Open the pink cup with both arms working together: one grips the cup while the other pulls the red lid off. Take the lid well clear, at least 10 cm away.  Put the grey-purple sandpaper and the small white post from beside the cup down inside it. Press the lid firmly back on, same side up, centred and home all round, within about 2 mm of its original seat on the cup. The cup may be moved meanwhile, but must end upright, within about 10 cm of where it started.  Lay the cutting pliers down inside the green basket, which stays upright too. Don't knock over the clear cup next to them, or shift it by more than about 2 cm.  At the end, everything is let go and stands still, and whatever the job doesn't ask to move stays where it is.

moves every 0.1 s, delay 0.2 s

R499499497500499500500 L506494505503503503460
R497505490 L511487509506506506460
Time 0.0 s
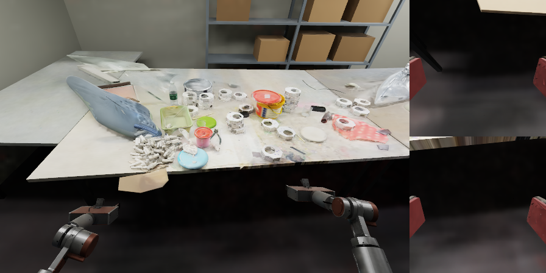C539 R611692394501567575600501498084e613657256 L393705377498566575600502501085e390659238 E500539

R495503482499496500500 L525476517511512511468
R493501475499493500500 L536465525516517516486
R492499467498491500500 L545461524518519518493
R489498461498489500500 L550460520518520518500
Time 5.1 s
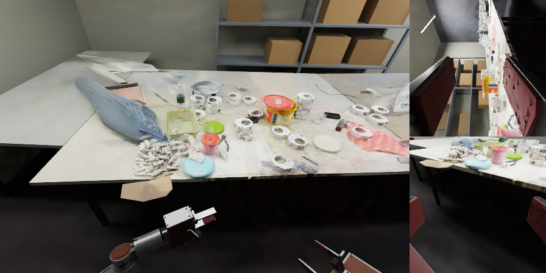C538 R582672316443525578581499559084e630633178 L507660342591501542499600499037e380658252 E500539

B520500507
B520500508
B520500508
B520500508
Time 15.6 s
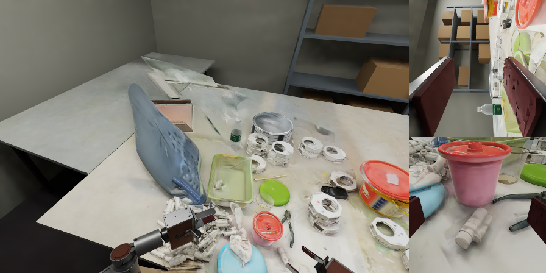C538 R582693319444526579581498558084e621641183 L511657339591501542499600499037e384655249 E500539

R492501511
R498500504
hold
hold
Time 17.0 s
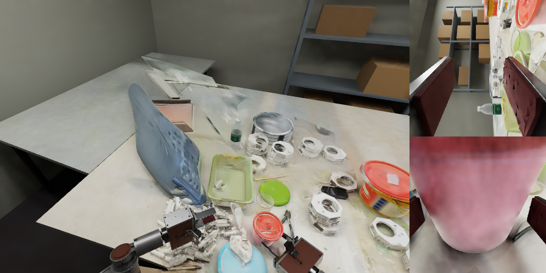C538 R567699338444526578581499559084e610651202 L511657339591501542499600499037e384655249 E500539

R499500502500500501460
R500500500500500500460
R500500500500500500460
R500500500500500500460
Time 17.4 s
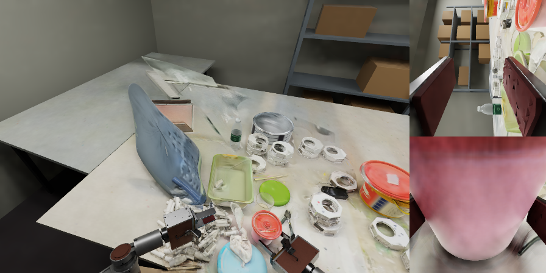C538 R566699340444525579581499559084e609652203 L511657339591501542499600499037e385655249 E500539

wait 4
R500491500 L509502498
R500480500 L518504495
R501462496 L538508489
R504448491 L553511486
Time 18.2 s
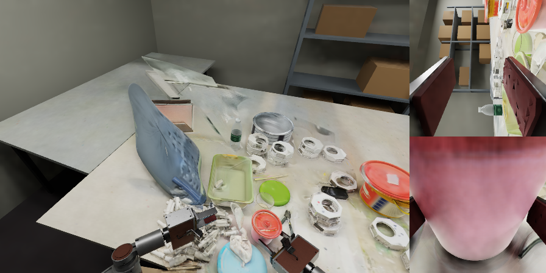C538 R565695341443525579581501558084e612651202 L515657338591500542500600500037e390656248 E500539

R504458491 L559511484
R504474493 L558511484
R502489497 L543507488
R501497499 L528503492
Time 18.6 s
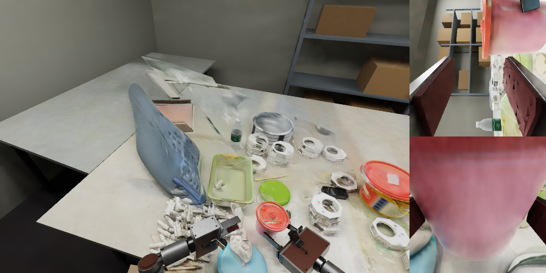C538 R567678337443525579581500558084e619648198 L538663332591501542499600500037e407657244 E500539

L512502497
L503500500
hold
hold
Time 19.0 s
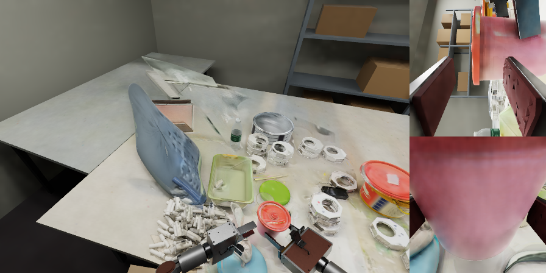C538 R567677337443525578581500558084e621648197 L545663330591500542500600500037e418657242 E500539

hold
L508499505
L515497511499500500500
L516496512
L515496510
L513498507
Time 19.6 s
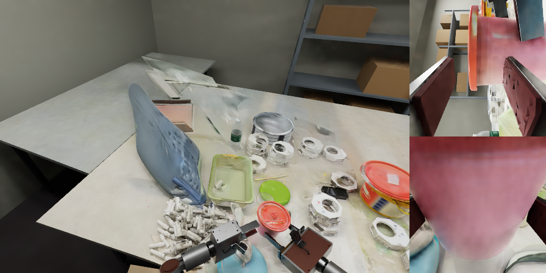C538 R567677337443525578581500559084e621648197 L550663332591501541499600499037e421656244 E500539

L510499505
L505500503500500500465e501499506
L502500501500500500465e497500505
L500499500500500500483
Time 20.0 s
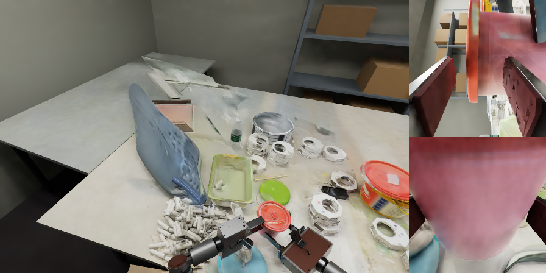C538 R567677337443525579581500558084e621648197 L554662335591500542500600499019e425655247 E500539

hold
hold
hold
hold
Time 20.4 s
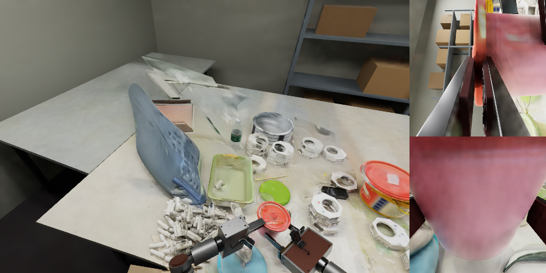C538 R567678337444526579581500558084e621648197 L554663335591501542500600499005e424655248 E500539

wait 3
R499501500 L500495500
R500502500 L500491500
R500504500 L500487500
R500504500 L500485500
R500506500 L492488501
R500508500 L486489502
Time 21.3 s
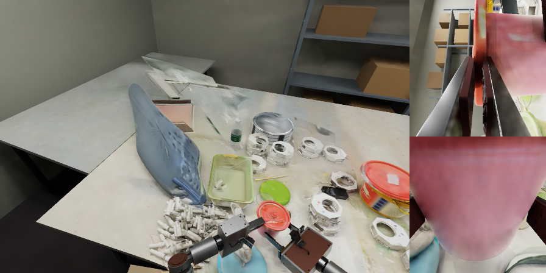C538 R566677337443525578581499559084e620648197 L553659335591502542498600498005e420655250 E500539

R497512502 L468496503
R494516504 L454500503
R491526508 L444503504
R488535511 L440502504
